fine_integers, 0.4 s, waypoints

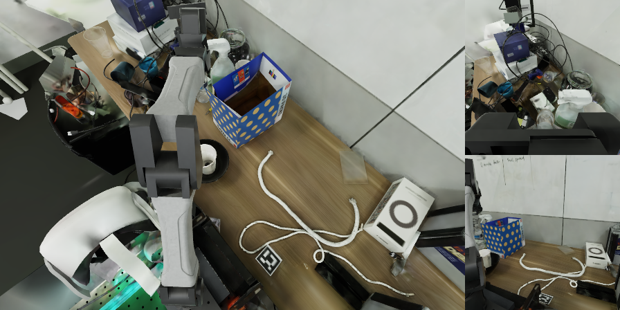R 401 515 286, 38 80 -47, 90 -44 -1, 26. Camera 136 2 784, 26 32 -91, 77 -63 0
40141,51507,28575,-19547,-12091,-11675,2612

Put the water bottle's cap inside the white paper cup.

30101,41612,28621,-22552,-13758,-8498,0
